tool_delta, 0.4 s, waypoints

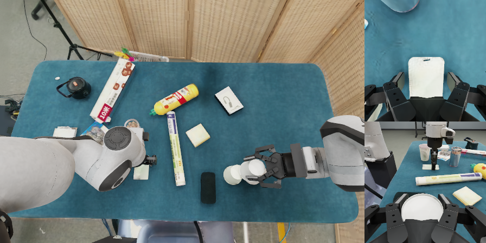R 219 707 119, -90 43 -1, -1 0 100, 50. L -166 850 163, 1 100 0, 100 -1 -2, 69. Camera 865, 0 93 37, 100 0 0

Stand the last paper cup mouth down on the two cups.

R500500500500500500526 L500500500500500500499
